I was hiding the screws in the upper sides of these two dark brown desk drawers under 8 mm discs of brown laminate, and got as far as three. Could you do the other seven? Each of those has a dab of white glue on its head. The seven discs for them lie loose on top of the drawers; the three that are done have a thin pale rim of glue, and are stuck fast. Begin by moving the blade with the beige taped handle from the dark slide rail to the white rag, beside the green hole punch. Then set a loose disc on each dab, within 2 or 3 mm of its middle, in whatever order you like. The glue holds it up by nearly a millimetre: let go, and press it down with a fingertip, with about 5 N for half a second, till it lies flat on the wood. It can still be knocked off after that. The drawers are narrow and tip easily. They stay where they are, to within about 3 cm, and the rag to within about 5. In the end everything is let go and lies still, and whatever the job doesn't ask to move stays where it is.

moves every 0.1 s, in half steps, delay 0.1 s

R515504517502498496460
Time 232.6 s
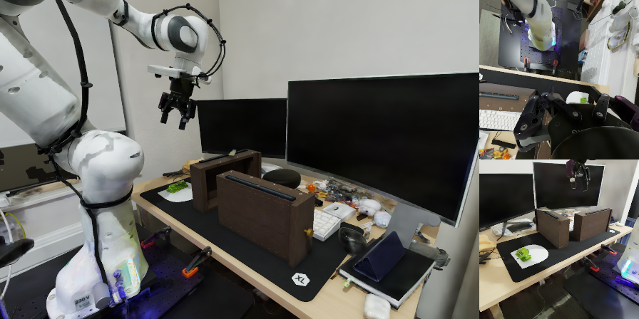C517 R443537453468593484419482556089e408459359

R530510536505496490460
R549516557507494488460
R562518572507492486470
R565518576505490486479
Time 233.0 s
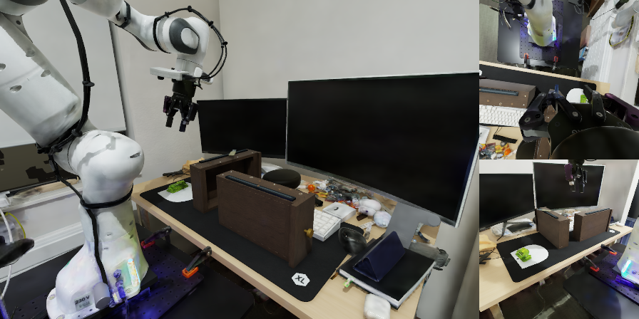C517 R446539457470595487418482555060e409458362

R569516580505490486489
R571516583503490486500
R573516585503490486500
R575516587505490488500
